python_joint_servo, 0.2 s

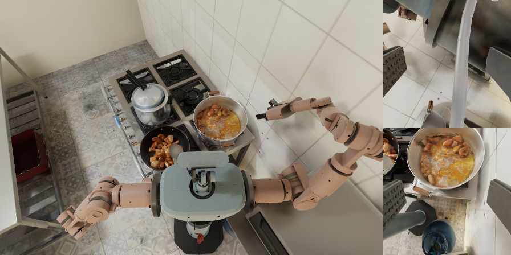R joints 74 82 61 111 47 50 -92, 417 -356 466, 42 38 -83, 55 -83 -10, 82. L joints -63 -48 -67 111 -130 -70 -4, 81 121 234, -15 -98 12, -52 -3 -86, 81. Camera -199 32 1391, 51 0 -86, -3 -100 -2
right.servo_j([1.285, 1.432, 1.069, 1.929, 0.813, 0.868, -1.604])
right.gripper.move(0.082)
left.servo_j([-1.092, -0.830, -1.167, 1.946, -2.274, -1.213, -0.070])
left.gripper.move(0.081)

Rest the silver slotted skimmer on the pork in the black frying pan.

left.servo_j([-1.168, -0.762, -1.182, 1.885, -2.341, -1.336, -0.082])
left.gripper.move(0.082)
